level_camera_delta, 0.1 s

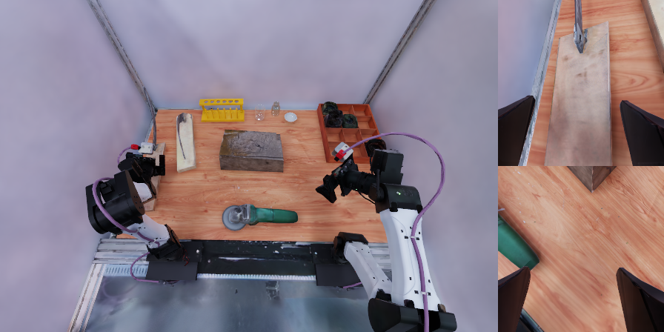R 252 637 316, -58 57 58, 71 0 70, 87. L -450 779 485, -18 32 93, 96 28 9, 87. Camera 857, -1 86 51, 100 2 0

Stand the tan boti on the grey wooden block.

R500500500500500500501 L499528496503500500500
